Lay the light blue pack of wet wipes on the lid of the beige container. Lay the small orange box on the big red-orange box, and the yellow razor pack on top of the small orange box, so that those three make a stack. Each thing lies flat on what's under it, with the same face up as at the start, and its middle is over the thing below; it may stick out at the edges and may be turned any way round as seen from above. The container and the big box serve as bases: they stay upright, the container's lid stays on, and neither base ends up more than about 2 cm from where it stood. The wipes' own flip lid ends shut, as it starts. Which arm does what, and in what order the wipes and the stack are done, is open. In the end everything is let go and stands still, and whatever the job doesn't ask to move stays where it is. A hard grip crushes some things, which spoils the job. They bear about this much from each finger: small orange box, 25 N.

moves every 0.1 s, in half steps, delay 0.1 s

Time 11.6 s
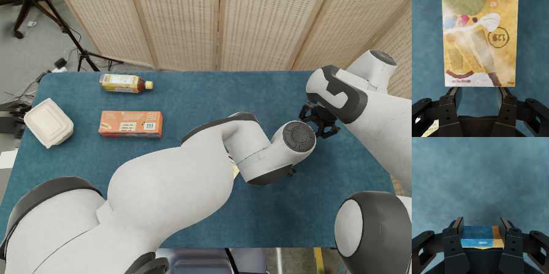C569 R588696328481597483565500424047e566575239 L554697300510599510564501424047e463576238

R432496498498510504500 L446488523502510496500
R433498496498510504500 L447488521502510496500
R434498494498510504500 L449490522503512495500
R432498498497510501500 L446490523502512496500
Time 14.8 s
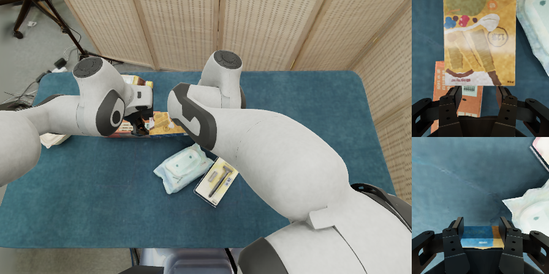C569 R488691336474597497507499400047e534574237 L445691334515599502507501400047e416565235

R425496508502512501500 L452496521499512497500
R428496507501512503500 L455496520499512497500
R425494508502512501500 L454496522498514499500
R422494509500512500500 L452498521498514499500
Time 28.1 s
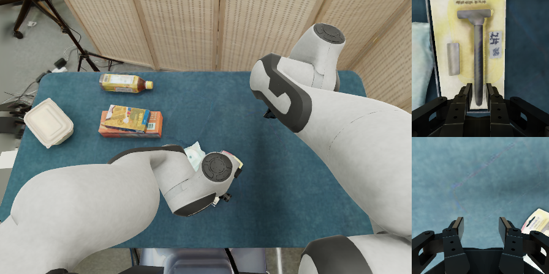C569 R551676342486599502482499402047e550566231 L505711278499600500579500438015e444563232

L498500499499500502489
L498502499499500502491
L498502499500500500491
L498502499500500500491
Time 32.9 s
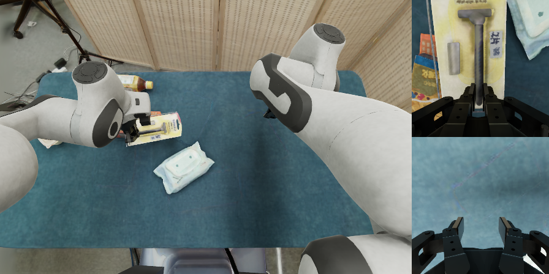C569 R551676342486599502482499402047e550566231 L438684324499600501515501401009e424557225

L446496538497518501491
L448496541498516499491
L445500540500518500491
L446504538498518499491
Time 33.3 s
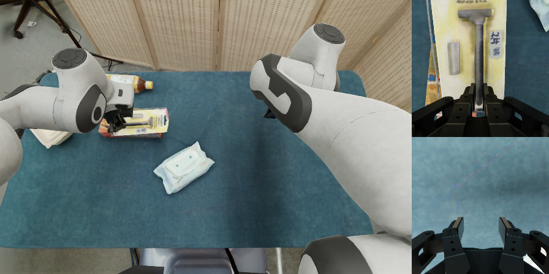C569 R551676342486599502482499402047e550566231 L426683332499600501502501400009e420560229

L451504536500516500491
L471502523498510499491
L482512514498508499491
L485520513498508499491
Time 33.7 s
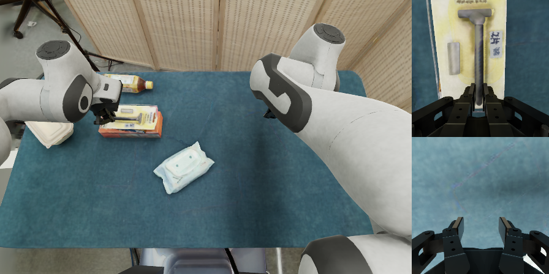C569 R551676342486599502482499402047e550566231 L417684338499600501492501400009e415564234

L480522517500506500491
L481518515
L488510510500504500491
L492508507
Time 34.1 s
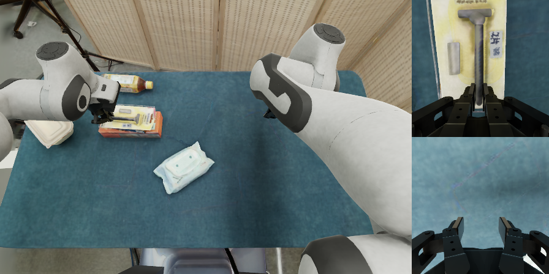C569 R551676342486599502482499402047e550566231 L414688340500600501489501401009e414566237

L492510507500504500491
L492512507
L495508506
L496508503
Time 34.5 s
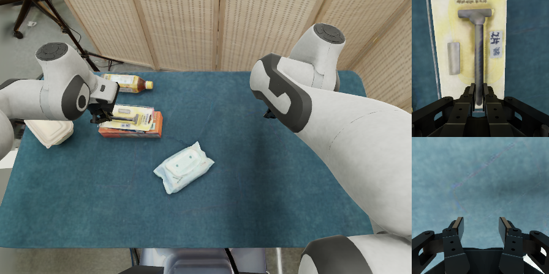C569 R551676342486599502482499402047e550566231 L412690342500600501487501401009e413568238

L499508502
L502508501
L502504501
hold
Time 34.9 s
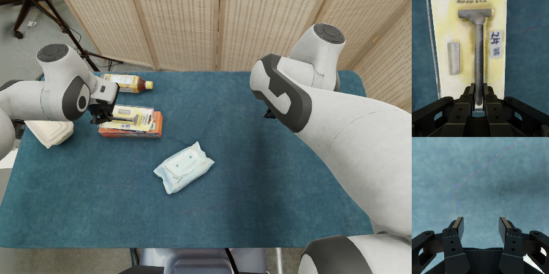C569 R551676342486599502482499402047e550566231 L412691342500600501487501401009e412568239

hold
L502500501500502500514
L500500500500502500513
L500498500500500500521
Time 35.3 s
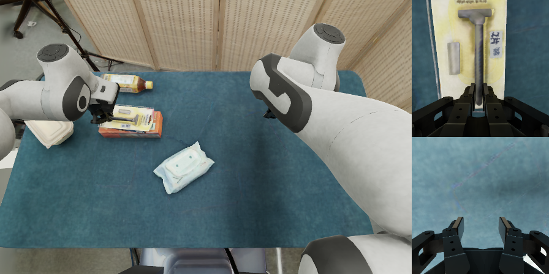C569 R551676342486599502482499402047e550566231 L412691342500600501486501401013e412568239

L499496502500500500512
L500482500500500500509
L501470498
L502442496500500500514
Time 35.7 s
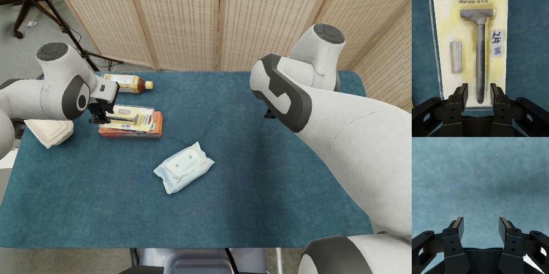C569 R551676342486599502482499402047e550566231 L412690342499600501486501401032e413568238

L502424496498502499511
L502414496498502499508
L499414497
L501454498
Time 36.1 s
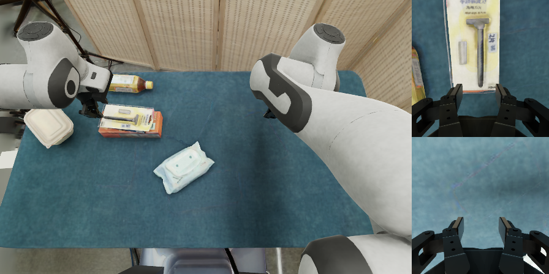C569 R551676342486599502482499402047e550566231 L412674342499600501486501401045e415563233

L502488496
L502512496
L500506500
hold
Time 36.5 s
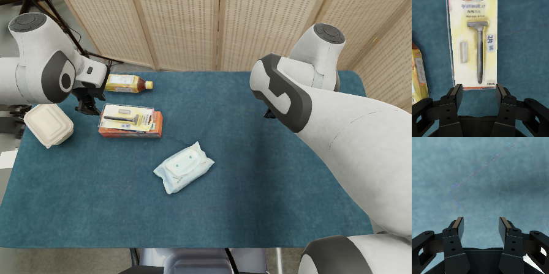C569 R551676342486599502482499402047e550566231 L412671342499600501486501401045e416562231

hold
hold
hold
hold
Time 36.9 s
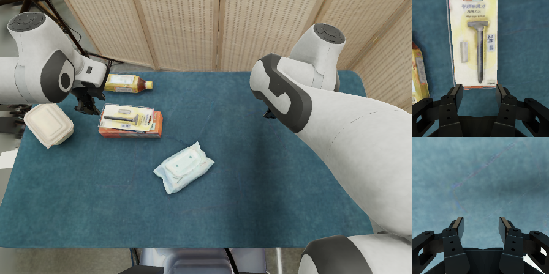C569 R551676342486599502482499402047e550566231 L412670342499600501486501401045e416561230

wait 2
R485508499500492500500 L513510473500492500500
R471514499501486503500 L524518447500486500500
R469516500501486503500 L525520441502486501500
R472516497501486503500 L524518447502486501500
R470516494499484502500 L526520448502484501500
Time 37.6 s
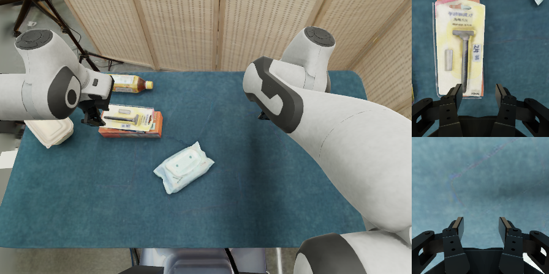C569 R546679341485599501491500400047e549567232 L416674333500600500494500400045e419558225

R467514495501486503500 L527520451502486501500
R467516495501486503495 L529518450502486501500
R468516493500484504495 L527520449500484500500
R469516491498486504500 L527520453500486500500
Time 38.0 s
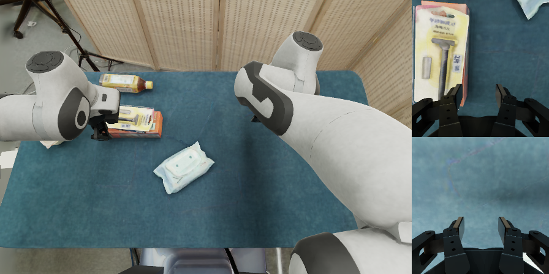C569 R539682340483599499503500400044e548568233 L421678322499600500505500400045e423555219

R465516489498484504500 L531520451502484501495
R463516489501482503500 L532520449502482501495
R464516487501484503500 L530520452502486501500
R463518484501484503500 L532522453503484499500
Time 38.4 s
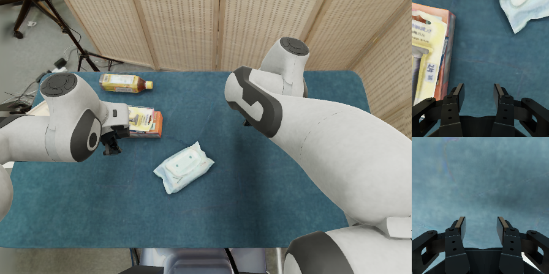C569 R532686338482598497515499401042e547569234 L428683311499600500517500401040e426553214

R461518481498482504500 L534522454502482501500
R461516483498484504500 L533522456502484501500
R461518481498484504500 L535522457502484501500
R459518475500480504500 L535522457502480501500
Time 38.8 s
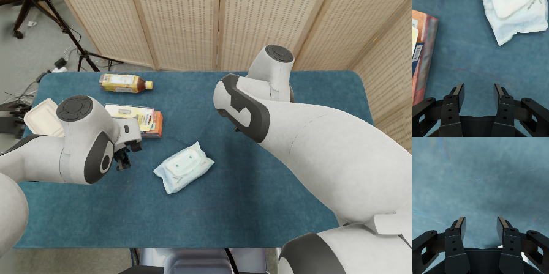C569 R524689334480598493527499404042e545569234 L435688302499600500529500404040e429552210

R460518473500482504500 L535524457502484501500
R456520472500482504500 L538524459502484501500
R460518469498480504500 L535524461500480500500
R460518469498484504500 L534522463500482500500
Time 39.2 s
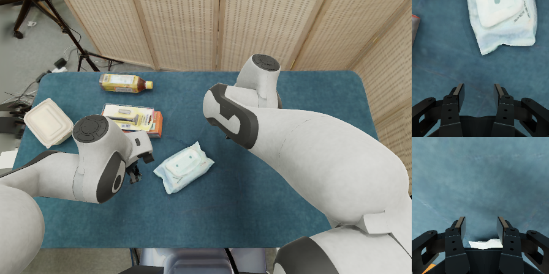C569 R515693328479597490541499409042e544569234 L442693292499600500541500409040e431551208

R477510484500492500500 L521512479503490499500
R484508488502492501500 L515508487503492499500
R484506483499490502500 L515510487502490501500
R479508479499490502500 L520512483500492500500
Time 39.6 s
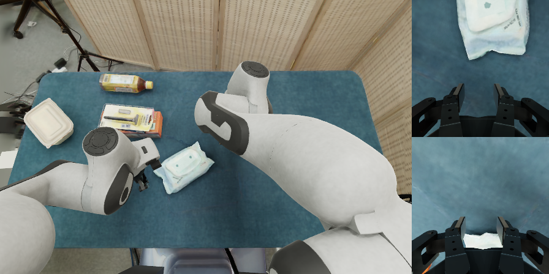C569 R509696324479597488549500413042e543569234 L446696288499600500549500413040e432551207

R483506485499492502500 L517512488502494501500
R489504490 L510508494500494500500
R492504489500496500500 L510508494500494500500
R489504490500494500500 L510506494
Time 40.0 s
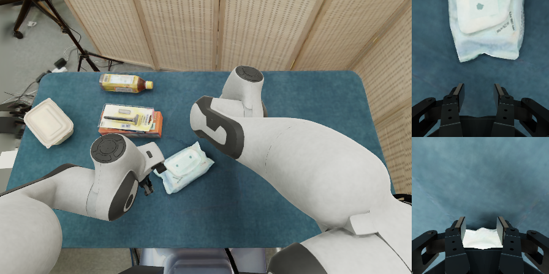C569 R506698321478597486553499415042e542569234 L449698285499600500553500415040e433551208

R487504489 L510506494503496499500
R489502490499496502500 L511508492502494501500
R495502493 L510506494
L504502500
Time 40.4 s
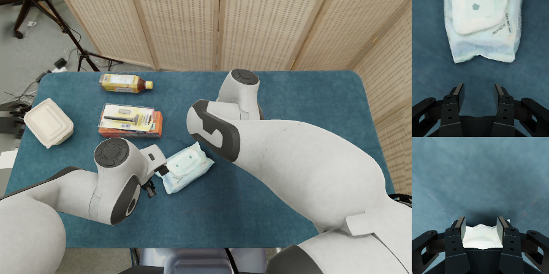C569 R504699319478596485556499417042e541569234 L451699283499600500556501417040e433551208

hold
hold
hold
hold
hold
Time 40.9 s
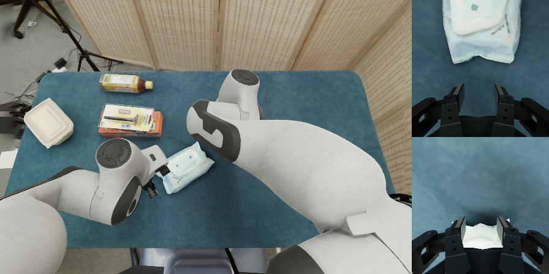C569 R504699319478596485556499417042e541569234 L451699283499600500556501417040e433551208

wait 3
R500504500 L500506500
R498508499 L501512498
R496512498 L499516497
R496514498 L498516499
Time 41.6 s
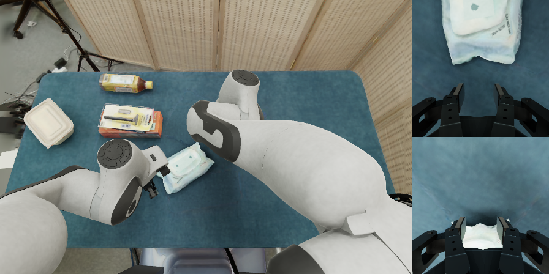C569 R504699318478596485556499417042e542569234 L451701283499600500556501417040e433552210

R498512499 L498512499
R499512502 L498512499
R499514502 L498512499
R499518502 L497514501
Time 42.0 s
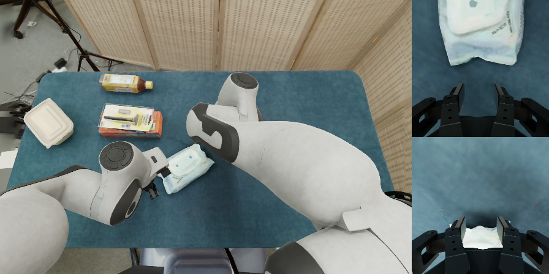C569 R504701318478596485556499417042e541570235 L451703283499600500556501417040e432553213

R498518504 L500516500
R498512504 L502510501
R498510504 L502510501
R499512502 L499510502
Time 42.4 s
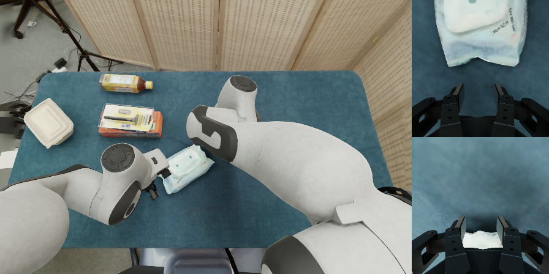C569 R504704318478596485556499417042e541572236 L451706283499600500556501417040e430554217

R499516502 L500516500
R498518504 L500516500
R498512504 L500510500
R498510504 L499508502
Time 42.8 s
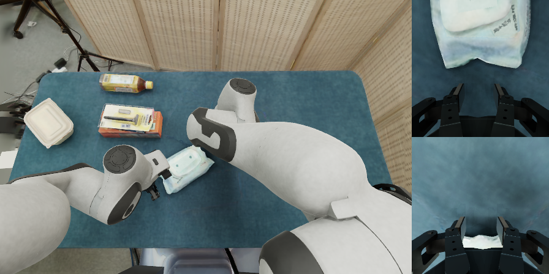C569 R504707318478596485556499417042e541573237 L451709283499600500556501417040e429555220

R499512502 L499510502
R499516502 L502516501
R498518504 L502516501
R498512504 L499510502
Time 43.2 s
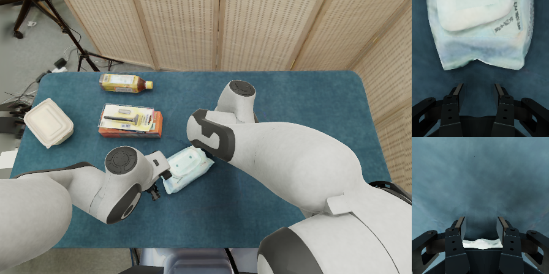C569 R504709318478596485556499417042e541574238 L451712283499600500556501417040e429556222

R498510504 L499506502
R501510503 L499508502
R501514503 L502512501
R498514504 L500512500
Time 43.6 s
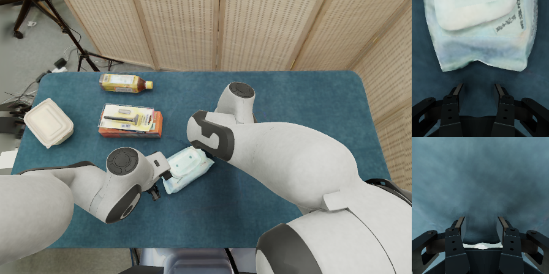C569 R504711318478596485556499417042e540575239 L451713283498600500556501417040e429557224

R500500500 L500500500
R500500500 L500500500
hold
hold
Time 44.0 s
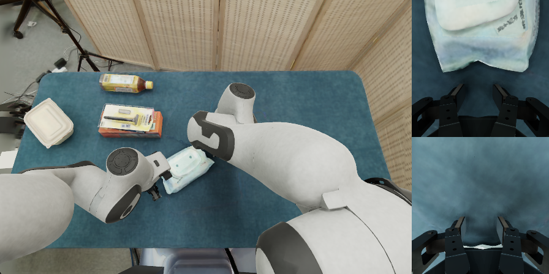C569 R504712318478596485556500417042e541575240 L451713283498600501556501417040e429557225

R496498498 L503498499
R495496497 L506496501
R488496492 L513496506
R484500488 L520498510
R482502487 L519500512
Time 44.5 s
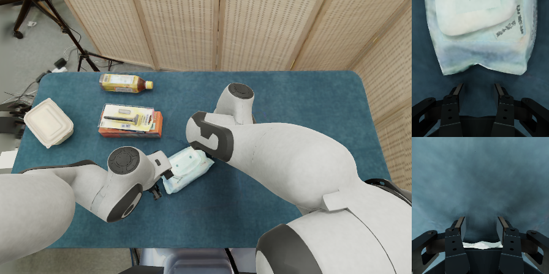C569 R502711317478596485556500417042e540575239 L452713284499600501556501417040e429557225

R483502489 L517500511
R485498490 L514500512
R481498488 L519500512
R485496490 L519496512
